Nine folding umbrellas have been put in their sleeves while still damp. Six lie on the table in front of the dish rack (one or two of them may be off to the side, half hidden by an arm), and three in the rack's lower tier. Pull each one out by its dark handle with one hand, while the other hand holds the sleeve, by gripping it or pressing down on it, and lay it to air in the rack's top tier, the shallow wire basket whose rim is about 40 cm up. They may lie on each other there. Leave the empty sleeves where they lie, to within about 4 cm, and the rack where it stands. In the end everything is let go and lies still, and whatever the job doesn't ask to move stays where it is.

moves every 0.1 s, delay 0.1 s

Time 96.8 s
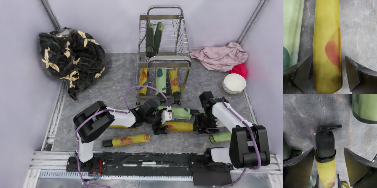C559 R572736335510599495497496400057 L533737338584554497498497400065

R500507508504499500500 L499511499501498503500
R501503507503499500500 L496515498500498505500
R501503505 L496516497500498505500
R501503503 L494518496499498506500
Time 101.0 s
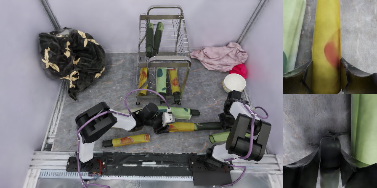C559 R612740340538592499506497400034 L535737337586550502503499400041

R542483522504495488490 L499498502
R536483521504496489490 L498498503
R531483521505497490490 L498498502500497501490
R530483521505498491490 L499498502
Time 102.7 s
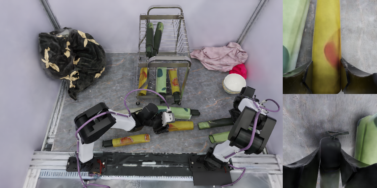C559 R628737347548588504513497401034 L534737338585552506508499400041

R499498501
R497500498
R497500498
R497500498
R497500498
R498500498
R498500498
R498500498
R498501498
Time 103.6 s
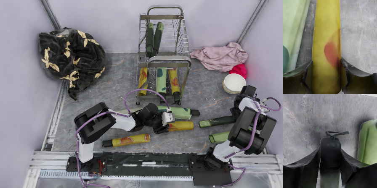C559 R629736348549587505513499401034 L534737338585552506508499400041

R498501498
hold
hold
hold
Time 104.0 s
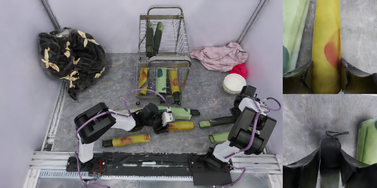C559 R629735348549587505513499401034 L534737338585552506508499400041

R499508499 L501500500501505501490
R499514499 L501501500500510503490
R499513499500500501517 L501501499500510503526
R499513499500500501517 L499503498500508502526
R499511499499500502517 L496506498500505501525
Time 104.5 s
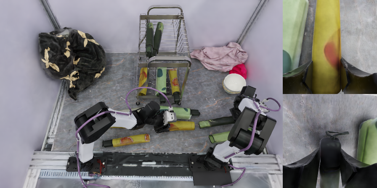C559 R629736348549587506513499401041 L535736338584553502503499400052

R498511499 L496507497500504501500
R498511499 L498505498500503500500
R498511499 L498505499
R498511499 L498505499
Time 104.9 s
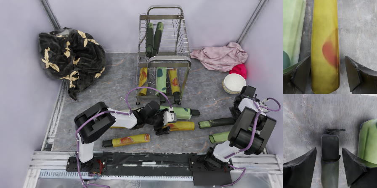C559 R629736348549587506513500401050 L535736338584554500501499400066

R488509497498500509500 L494489500
R481505496498500514500 L491475499
R480502495498500515500 L491470499
R483500496498501514500 L491462499
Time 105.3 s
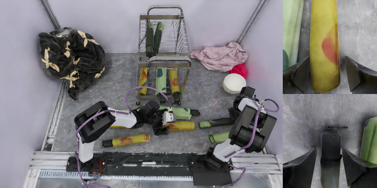C559 R626739348543590505514499401050 L533737338583556498499498400066

R489497500499501512500 L493461499501500497500
R492495503500501510500 L494465499
R494495503500501509500 L495468499
R495495502499501508500 L497471500
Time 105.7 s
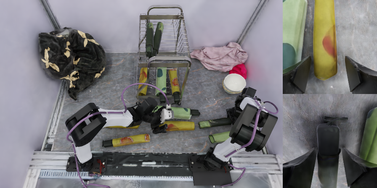C559 R623740346532595503514499401050 L530729337583556498499497400066

R496495502499501507500 L498472501
R497495501499501506500 L499472501502500497500
R496495501499500505500 L500472502502500497500
R497495501499500505500 L500472502502500497500
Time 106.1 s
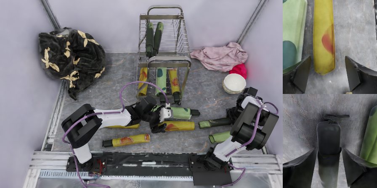C559 R622740347527596503513499401050 L529726337582557497499496400066

R497495501499500505500 L501471502503500497500
R498495501499500504500 L501474502503500496500
R498495501499500503500 L501477502503500496500
R498495501 L502480502502500496500
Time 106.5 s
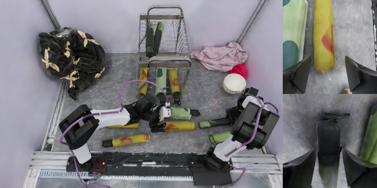C559 R621740347524597503512500401050 L528724337582557497499497400066

R499494501 L502482502502499497500
R500495501 L503482502502499497500
R500496501 L503482502502499496500
L504482502503499496500
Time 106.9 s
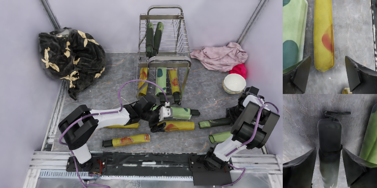C559 R621739347523597502513499401050 L528723337582557497499497400066

L503486502502500497500
L503493502
hold
L499504499
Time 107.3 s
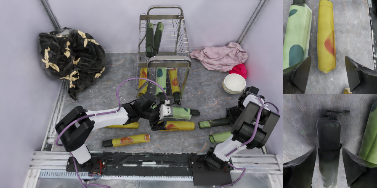C559 R621739346522598501513498401050 L529718338585553499499500400066

L499505499
L499505499
L499505499
L499505499
L499505499
L499505499
L499505499
L499504499
L499504499
L499504499
L499504499
L499504499
L499503499
L499502499
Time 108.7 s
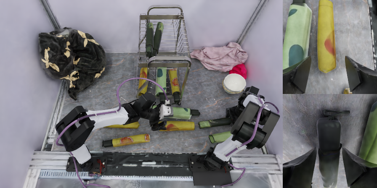C559 R621739347522598501513499401050 L529718338584554499499499400066

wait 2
R504500500
R507500501
R508500501
R505504499
R501508497
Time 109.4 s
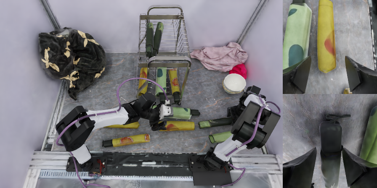C559 R623738348523597503511500401050 L529718338584554498499499400066

R498511495498499502500
R497511494498499502460
R496510493497499502460
R496508493498499502462
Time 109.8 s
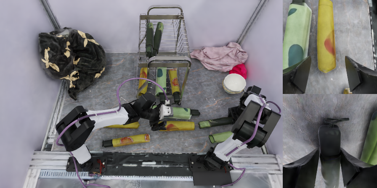C559 R623739348524597503511500401036 L529718337584554498499499400066

R496508493497499502467
R496508493497499502467
R496508493497499502467
R496508493497499502490
R496508493497499502490
R496508493497499502490
R496508493497499502490
R496509493497499502490
R496509493497499502490
R496508493497499502490
R496508493497499502490
R493497493498497502508
R489485494498496501500
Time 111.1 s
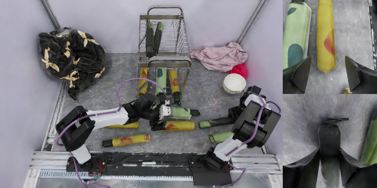C559 R623739348524597503511501401034 L529719337584554498499499400066

R487467493498496504500
R486450493498497506500
R481438494498497510500
R474436492498498513500
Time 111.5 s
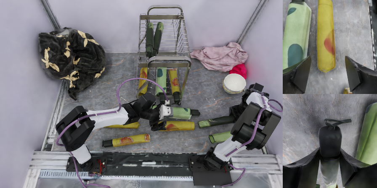C559 R623731348522597503512500401035 L529719337584554498499499400066

R464441487497497518500
R456445483497498521500
R451446486501497523508
R450444490506497523500
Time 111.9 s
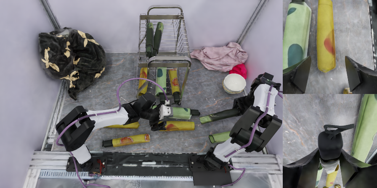C559 R620714350514599505513503401036 L529719337584554498499499400066

R452443498511497523500
R455442503515496523500
R461442510518496521500
R467443516521496518500
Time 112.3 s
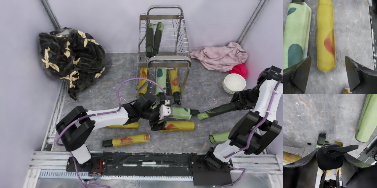C559 R611698352498599515515515402037 L529719337584554498499499400066

R474458511516498514500
R478472506511498511500
R480485499506498510500
R483489497504498508500
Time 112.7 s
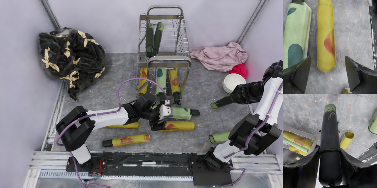C559 R607689356490596527514529405036 L529719337584554498499499400066

R486490498504499506500
R488490498504499505500
R489491498504499504500
R492493499503499503500
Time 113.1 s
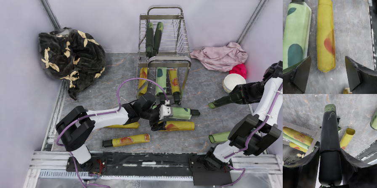C559 R605687356486595529513530406036 L529719337584554498499499400066

R495496500
hold
hold
R502502501
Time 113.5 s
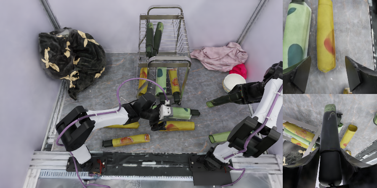C559 R603685355484594531513533406036 L529719337584554498499499400066

R502502501
R502502501
R502502501
R502502501
R502502501
R502502501
R502502501
R501502501
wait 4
R499494504503502499490
R497488508505503499490
R494476514510506498490
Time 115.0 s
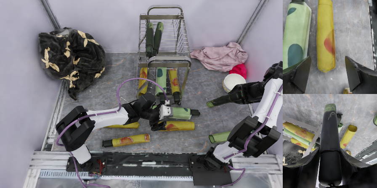C559 R603686355484594531513533407035 L529719337584554498499499400066

R491464520515509497467
R485448528521511495467
R480435533526513495467
R479428536529515495490
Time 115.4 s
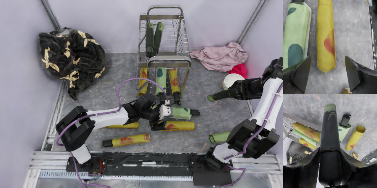C559 R601679360489591540509541409034 L529719337584554498499499400066

R481426538530516495490
R484427539530518496490
R487427541531519495490
R489424543532520495490
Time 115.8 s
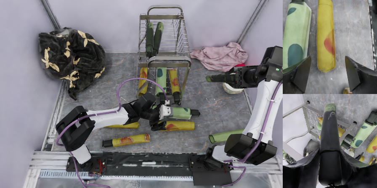C559 R593662370497580560503560420034 L529719337584554498499499400066

R490419544534520494490
R498432534529517495490
R498428536531517495490
R496426538532518496490
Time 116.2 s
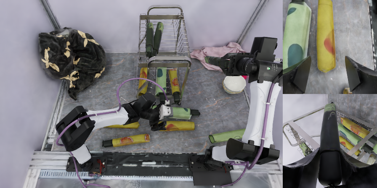C559 R586648379505567574499574433034 L529719337584554498499499400066

R500434532528517496490
R490427539532515497490
R487424542534517497490
R494434535530516497490
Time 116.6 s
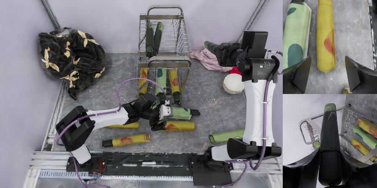C559 R580638387513555583498583445034 L529719337584554498499499400066

R488436533530514498490
R490440528530514500490
R487439529531515500490
R489441525529513501490
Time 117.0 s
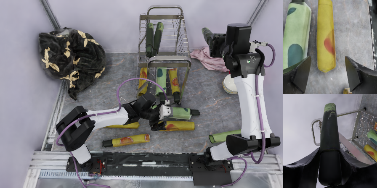C559 R572632396520543588500590456034 L529719337584554498499499400066

R484447524527511502490
R484452523526511503490
R478454523526511503490
R481455518525509504490
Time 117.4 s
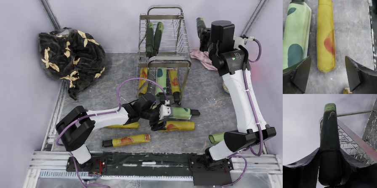C559 R562629403522533592503594466034 L529719337584554498499499400066

R481463518523509504490
R482470519521510504490
R477476520520510504490
R479480517518508504490
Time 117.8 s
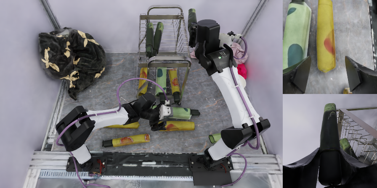C559 R552626408523523595503597476034 L529719337584554498499499400066

R482484515516507504490
R489482512515508504490
R492478509515509504490
R492477507515508504490
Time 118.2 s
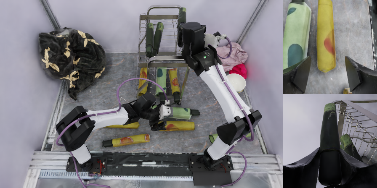C559 R543630413522519596505598479034 L529719337584554498499499400066

R495477505514507504490
R498478504513507505490
R501479503513507505490
R501480502512507505490
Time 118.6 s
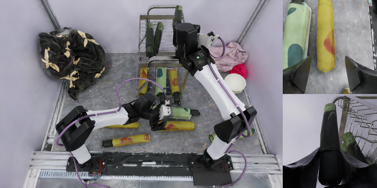C559 R539630415523516596505598482034 L529719337584554498499499400066

R499482502511506504490
R498482502511506504490
R498483502511506504490
R501482501510506504490
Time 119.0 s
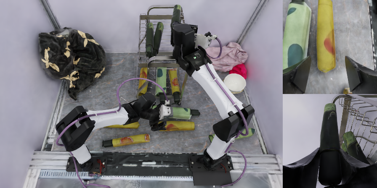C559 R537631417523515596505599484034 L529719337584554498499499400066

R504481500510506505490
R506479499510506505490
R507478498510506505490
R507478498510506505490
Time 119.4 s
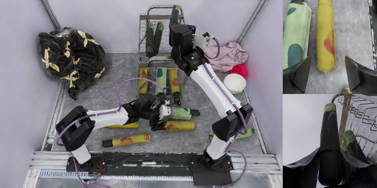C559 R535632417523514596506599484034 L529719337584554498499499400066

R507478498510506505490
R506479498509506505490
R505481498508504504490
R503484498507503504490
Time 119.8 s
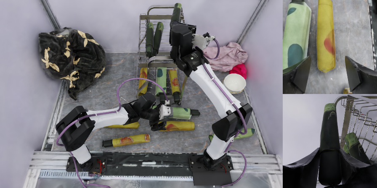C559 R536630417526511596504599487034 L529719337584554498499499400066

R502487498505501503490
R501491498503500502490
R500494498
R500496498
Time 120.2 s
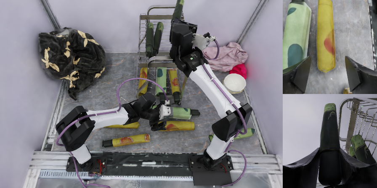C559 R537627417529507595501600492034 L529719337584554498499499400066

R499497498
R499498498
R499498498
R500498498
R500498498
R499498498
R500498498
R500498498
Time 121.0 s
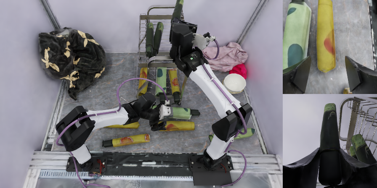C559 R537627417528507596501600492034 L529719337584554498499499400066

R501498498
hold
hold
R500502500
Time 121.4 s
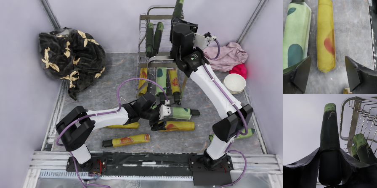C559 R537626417528506596501600493034 L529719337584554498499499400066

R500502501
R500502501
hold
hold
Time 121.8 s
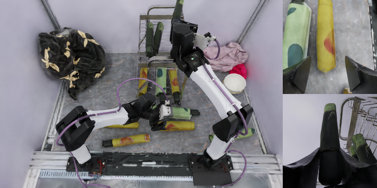C559 R537626417528507596501600492034 L529719337584554498499499400066

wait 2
R501507502500500498490
R501514503499499496490
R503528505496498492490
R504533506495497489490
R503525505497497490490
